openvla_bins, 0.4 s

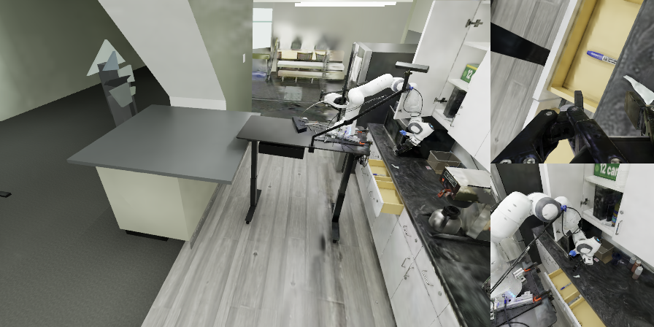R 1431 -109 2324, -35 58 73, 93 16 32, 47. Camera 1355, 0 -84 -54

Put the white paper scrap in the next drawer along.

145 153 142 134 99 77 136
